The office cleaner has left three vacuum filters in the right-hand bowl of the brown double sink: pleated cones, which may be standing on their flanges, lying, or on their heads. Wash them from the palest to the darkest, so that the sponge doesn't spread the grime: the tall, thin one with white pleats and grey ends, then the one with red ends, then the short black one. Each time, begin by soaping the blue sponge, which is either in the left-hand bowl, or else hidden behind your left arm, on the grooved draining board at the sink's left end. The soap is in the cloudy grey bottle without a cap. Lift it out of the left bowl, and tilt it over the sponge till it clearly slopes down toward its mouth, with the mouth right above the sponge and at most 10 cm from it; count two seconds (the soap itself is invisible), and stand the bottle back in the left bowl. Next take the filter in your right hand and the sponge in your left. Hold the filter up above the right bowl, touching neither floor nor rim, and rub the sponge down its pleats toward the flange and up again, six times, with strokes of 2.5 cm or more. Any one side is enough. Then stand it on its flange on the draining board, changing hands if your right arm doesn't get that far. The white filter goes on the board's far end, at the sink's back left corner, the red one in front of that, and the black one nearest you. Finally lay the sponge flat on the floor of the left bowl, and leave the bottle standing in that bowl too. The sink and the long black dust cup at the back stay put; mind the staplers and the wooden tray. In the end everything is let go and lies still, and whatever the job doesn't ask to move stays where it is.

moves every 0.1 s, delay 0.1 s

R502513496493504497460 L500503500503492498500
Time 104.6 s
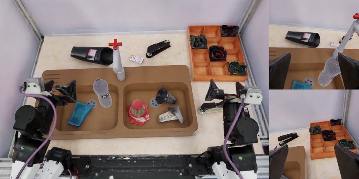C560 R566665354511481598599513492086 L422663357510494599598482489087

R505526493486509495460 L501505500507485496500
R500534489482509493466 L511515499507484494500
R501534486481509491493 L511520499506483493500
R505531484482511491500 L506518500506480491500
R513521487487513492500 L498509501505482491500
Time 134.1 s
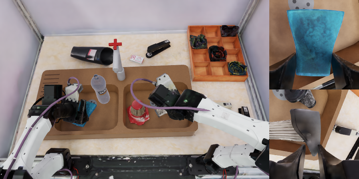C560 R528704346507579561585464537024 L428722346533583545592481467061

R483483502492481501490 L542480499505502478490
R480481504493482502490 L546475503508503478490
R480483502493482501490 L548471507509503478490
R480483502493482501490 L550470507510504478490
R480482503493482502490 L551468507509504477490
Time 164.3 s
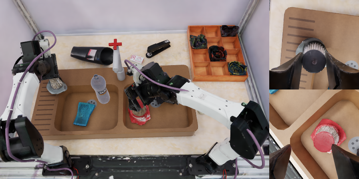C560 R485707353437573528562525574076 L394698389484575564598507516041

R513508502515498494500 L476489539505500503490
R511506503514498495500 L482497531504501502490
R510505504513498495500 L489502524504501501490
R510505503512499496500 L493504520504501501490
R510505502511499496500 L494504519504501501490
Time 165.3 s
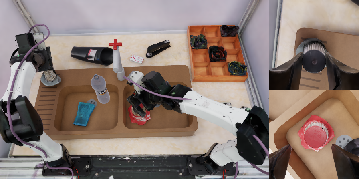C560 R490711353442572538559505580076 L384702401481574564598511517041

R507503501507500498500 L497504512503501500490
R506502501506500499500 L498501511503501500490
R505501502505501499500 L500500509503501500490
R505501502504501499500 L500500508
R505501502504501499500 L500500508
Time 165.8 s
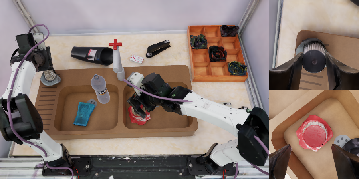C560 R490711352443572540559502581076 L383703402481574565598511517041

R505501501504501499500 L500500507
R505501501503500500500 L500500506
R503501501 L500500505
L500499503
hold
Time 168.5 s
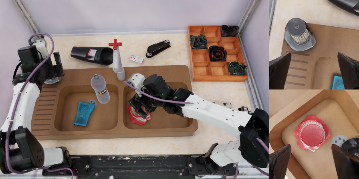C560 R491711353443570542559499581076 L396695390486561578599503516086

L528508472514496504500
L519499480513496503500
L516499479513495504500
L515503477512494504500
L523512468511494505500
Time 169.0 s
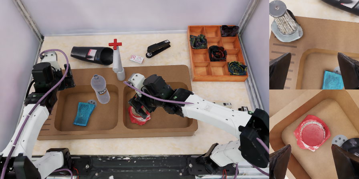C560 R491711353443570542559499581076 L407698381485550585599504515086

L516510475509495504500
L513506476511493504500
L512507476512493504500
L520512469513494504500
L525509468515496502500
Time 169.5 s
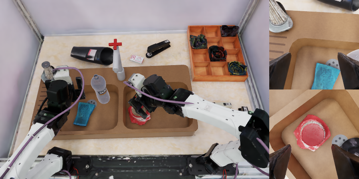C560 R491711353443570542559499581076 L418701370485539591599508512086

L523505472516494501500
L522505474516493500500
L511505482513491499500
L512510490511490498500
L515513498510488497500
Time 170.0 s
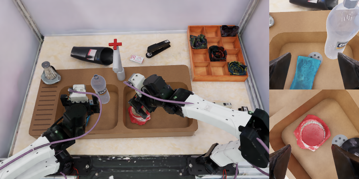C560 R491711353443570542559499581076 L433701360492523597600508506086

L523518500509490497500
L521517499508492497500
L512510503509491495500
L506503506509490493500
L506504508508491493500
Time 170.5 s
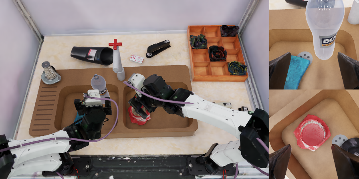C560 R491711353443570542559499581076 L444708362486516598599508513086

L506506506506493495500
L505502504505495495500
L504499503505495495500
L504498502504496496500
L505499502504496497500
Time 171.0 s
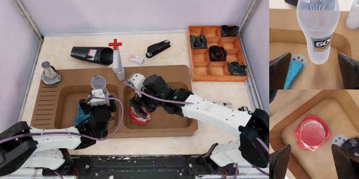C560 R491711353443570542559499581076 L446711364483514598598506517086

L505500502503496498500
L504501502503496498500
L501499500503497498500
L499498498502497498500
L497498497502497499500
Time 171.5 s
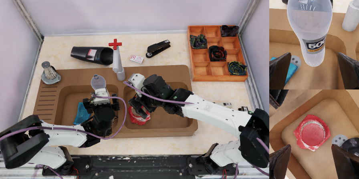C560 R491711353443570542559499581076 L449712366482512598598504518086

L496499496501497500500
L496499496
L496500496
L496500497
L496500498
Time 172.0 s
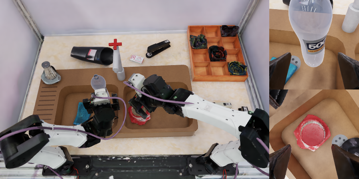C560 R491711353443570542559499581076 L449712366480511597598503519086

L497501498
L498501498
L499501499
L499502499
L499502499
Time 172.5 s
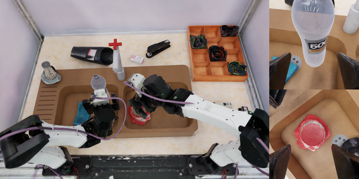C560 R491711353443570542559499581076 L449711366479511597598503521086

L499502499
L499501499
hold
hold
L499502500
L500502500
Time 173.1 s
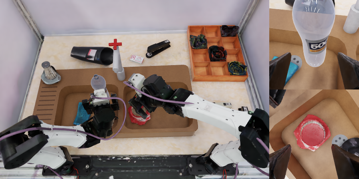C560 R491711353443570542559499581076 L448711365479511597598503521086

hold
L499502512500501500500
L498502522501502499500
L498502526501503499500
L499501526501503499494
L503498523502504499494
L504497521502503499490
L505496520502503499494
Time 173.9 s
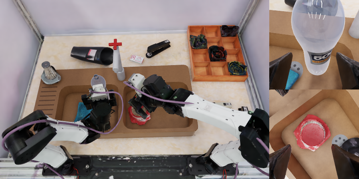C560 R491711353443571542559499581076 L445714372479512597598504521080

L506493519503503498500
L507491519503502497500
L506491518503502498500
L505492518503501498500
L504492517503501498500
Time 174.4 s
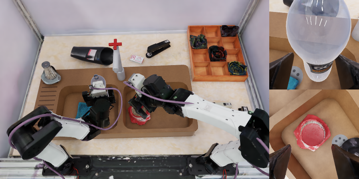C560 R491711353443571542559499581076 L445715376479513597598505521076

L505492514503501498494
L506491512503501498494
L507490510503501498488
L506491509503501498488
L505491509503501498488
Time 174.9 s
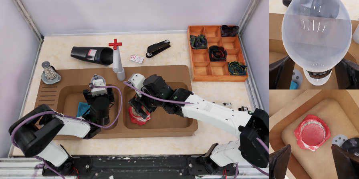C560 R491711353443571542559499581076 L444716378479513597598505521065

L504492508503501498488
L504493507503501499488
L504493506503501498488
L503494504502501498488
L502495502502500498494
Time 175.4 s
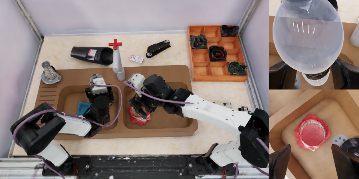C560 R491711353443571542559499581076 L446714380480511597598504520056

L500497501501500499494
L500498499501500500494
L500499499500500500504
hold
hold
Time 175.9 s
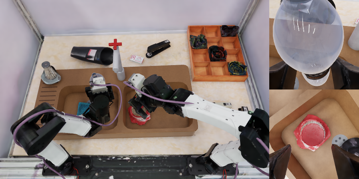C560 R491711353443571542559499581076 L446713380480510598598503519056

hold
hold
hold
hold
hold
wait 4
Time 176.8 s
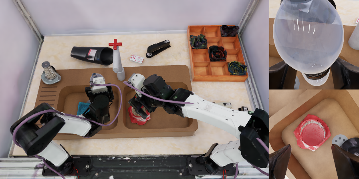C560 R491711353443571542559499581076 L446714380480511597598503519056

hold
L497502495492501501490
L494503490483502502490
L498479490482504494490
L503460492483505486490
L506476488483506481490
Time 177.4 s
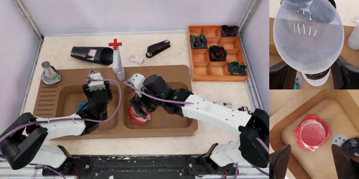C560 R491711353443571542559499581076 L445706379482518597598499518056

L506504483481508480490
L504539475476509482490
L503552470473510483490
L503545467474510480490
L503537465474509479490
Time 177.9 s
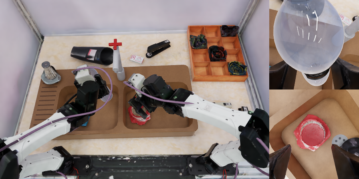C560 R491711353443571542559499581076 L446701375496536593596476514056

L504527465475509478490
L506521465475509478490
L507515466475510477490
L509508467476510476490
L511501469478510475490
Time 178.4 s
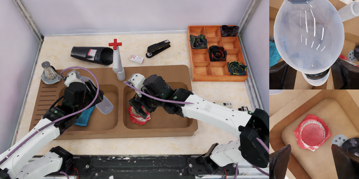C560 R491711353443571542559499581076 L443707364514557581588455517056

L513495469479511474490
L512493470481510474490
L511493471482510475490
L511501466483510476490
L511508461484511476490
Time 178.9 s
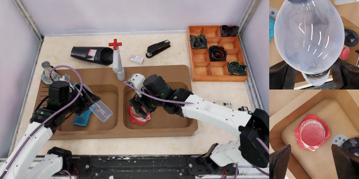C560 R491711353443571542559499581076 L442706356534566567573437525056

L512515457485511477490
L512524455485512479490
L514526457485512482490
L513520464487511485490
L512514469485510483490
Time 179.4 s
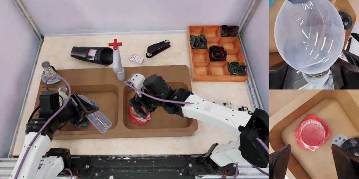C560 R491711353443571542559499581076 L442711344552565556559426532056

L510509473483509481490
L509507479485508483490
L510505482482508482490
L510500484481508480490
L509496487479506477490
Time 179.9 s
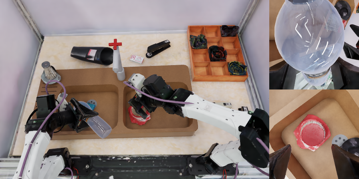C560 R491711353443571542559499581076 L443713339563563545548423541056

L507490491478505476490
L507485495482504478490
L506484499485503480490
L505486499489503483490
L506488497492503486490
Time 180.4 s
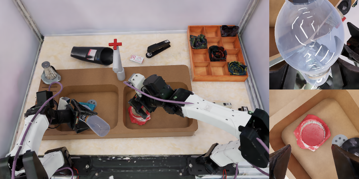C560 R491711353443571542559499581076 L443714339574560530534429561056

L506489496495503489490
L506489495498503491490
L506490496499502491490
L506490496499502492490
L506490497498502492490
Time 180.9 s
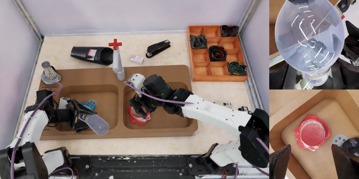C560 R491711353443571542559499581076 L443713339577558527531430564056

L505492497498502493490
L504494498499501494490
L502496498499501496490
L501497499
hold
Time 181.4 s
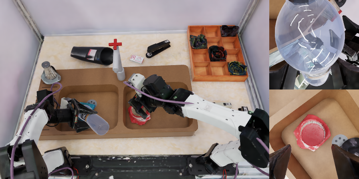C560 R491711353443571542559499581076 L444711338581553525527429564056

hold
hold
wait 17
L498506503505499507490
L497510505510498513490
L497512506516497518490
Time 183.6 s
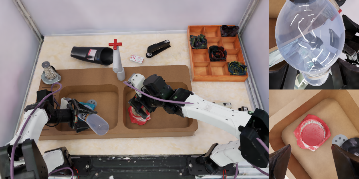C560 R491711353443571542559499581076 L444711338580554525528428564056

L498514504519498521490
L499517501518497521490
L497520501517496521490
L496517505517495522490
L494512510518495523490
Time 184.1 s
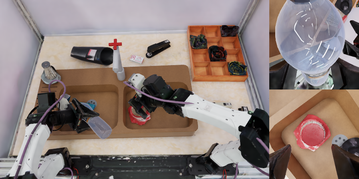C560 R491711353443571542559499581076 L444713338566564539546424545056

L493502518519494523490
L491494525520493523490
L490480535521493523490
L490465544524492523490
L491454552528492522490
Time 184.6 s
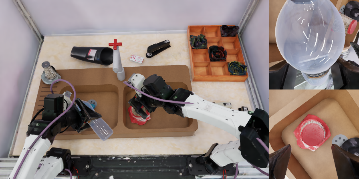C560 R491711353443571542559499581076 L444712340549570552566431530056

L492454553529492522490
L492461551529491521490
L492464549529491521490
L494471545531491521490
L495475543532491520490
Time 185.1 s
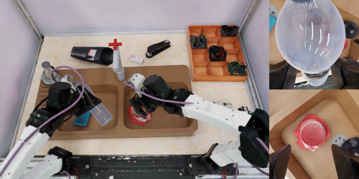C560 R491711353443571542559499581076 L445700354530564571583446515056

L496480540533491520490
L495485538533491520490
L494491537531491521490
L495490536529492521490
L495482539529492521490
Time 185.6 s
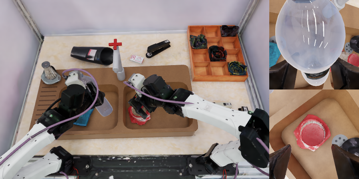C560 R491711353443571542559499581076 L447700363515548586594467502056

L495475540530493520490
L496470541530493518490
L496468541530493516490
L496485533526493514490
L496503524523494512490
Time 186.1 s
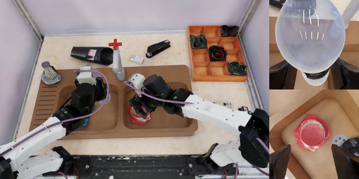C560 R491711353443571542559499581076 L448698374506530595599489497056

L495513514519494509490
L494515508515495506490
L495506505514495501490
L495501504514495498490
L496502502512496498490
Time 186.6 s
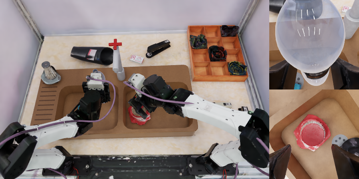C560 R491711353443571542559499581076 L447710378501522598600506497056

L496502501510496498490
L495498500509496498490
L495495500509496497490
L495493499509496497490
L495495498508496497490
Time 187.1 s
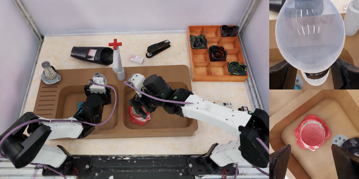C560 R491711353443571542559499581076 L447715379501519598600508498055

L495497497507496498490
L493500497505496498490
L493502496504497499490
L492503496503497500490
L492503495503497500490
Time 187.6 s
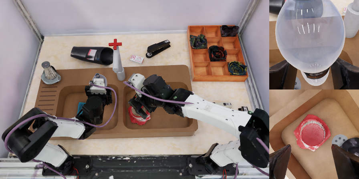C560 R491711353443571542559499581076 L448715379500515599600507499055

L492503495502497500490
L492503495502497500490
L492503494501497501490
L492503494501497501490
L492503495501497501490
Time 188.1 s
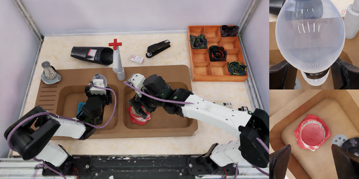C560 R491711353443571542559499581076 L447715379500512599600506499055

L494502496
L495503498
L497503499
L498503499
L499503499
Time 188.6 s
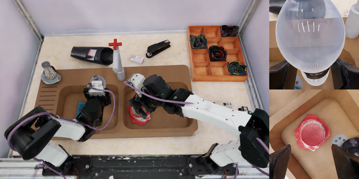C560 R491711353443571542559499581076 L446715378498511599600506501055

L499503499
L499503500
L500503500
L500503500
L500503500
L500503500
L500503500
L500503500
L500503500498500501529
L500502500498500501529
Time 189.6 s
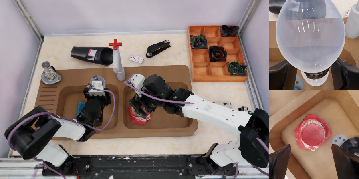C560 R491711353443571542559499581076 L446716378498511599600507502058

L500501500499500501524
L502492502502500497500
L503488503504500495500
L503487503505500495500
L503487503505500495500
L499495490501499498500
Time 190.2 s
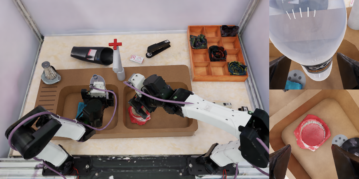C560 R491711353443571542559499581076 L445719377497516599599512501083

L495504477497498502500
L491513464493497506500
L490519466491496507500
L486523463487498508500
L483524459484500508500
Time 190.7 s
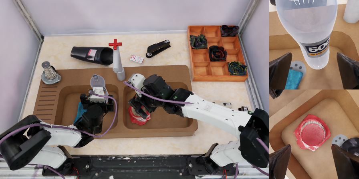C560 R491711353443571542559499581076 L445718370497517598599512501083

L482523454482502508500
L479523459477504505500
L475530466471504505500
L473532471467505505500
L477527474465506503500
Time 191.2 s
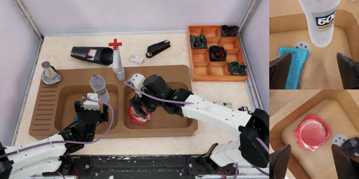C560 R491711353443571542559499581076 L440719358501532595599511496083

L481524473465508502500
L483523472465509501500
L483523471466510501500
L484520471466511500500
L484516475469510500500
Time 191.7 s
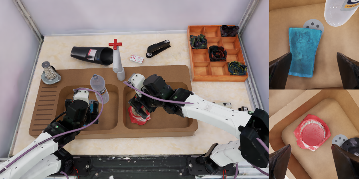C560 R491711353443571542559499581076 L430724353502562579599508492083

L485512478471509499500
R494508506 L487515485474508499500
R489515510501500501500 L489517489477508499500
R486518513 L493515493482507499500
R488514511 L500514498489507499500
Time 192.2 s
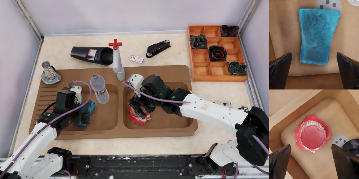C560 R490714354444571542559499581076 L421729350502582557599505489083

R492507508502500502500 L505511502494506498500
R494503506502500502500 L506510505497505498500
R496502505 L505510507499503498500
R497504504 L504510507
R498505503 L504511506
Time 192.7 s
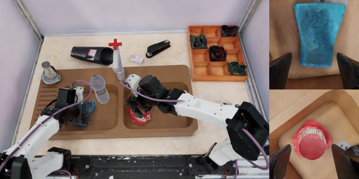C560 R487717356443571542559499581076 L421734350504586550599504485083

R498504503 L503513503
R498504503 L503514502497501499500
R499505502 L502512501497501499500
R499504502 L502510500498501499500
R500504501 L502506499
